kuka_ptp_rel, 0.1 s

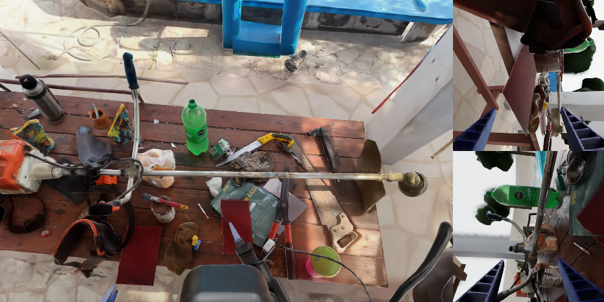R joints 16 -24 35 -113 -47 -14 -48, 358 -60 159, 93 36 -4, 1 -13 -99, 67. L joints 24 46 -32 -54 21 -76 -9, 170 371 36, 93 -35 -15, 10 -16 98, 82. Camera 57 -19 1254, 49 -2 -87, -2 -100 1

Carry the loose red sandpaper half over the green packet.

R: PTP_REL {A1 0.09, A2 -0.27, A3 0.90, A4 0.33, A5 -0.05, A6 -1.42, A7 0.77}
R: GRIP(66.1)
L: PTP_REL {A1 -1.12, A2 -0.77, A3 -0.43, A4 2.42, A5 -0.12, A6 -1.32, A7 -1.32}
L: GRIP(81.7)
